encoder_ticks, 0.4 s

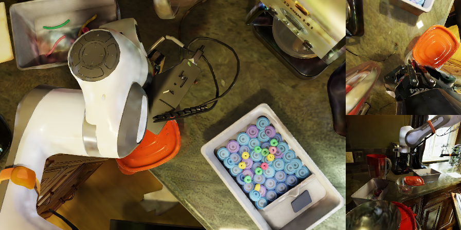R joints -3 5 0 -119 -1 126 -60, 568 -23 141, 1 0 -100, -85 52 -1, 13. Camera 468 -213 999, 5 16 -99, 6 -99 -16
2016,2100,2054,692,2041,3483,1360,13

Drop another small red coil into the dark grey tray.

2060,2195,2083,826,2034,3433,1443,0
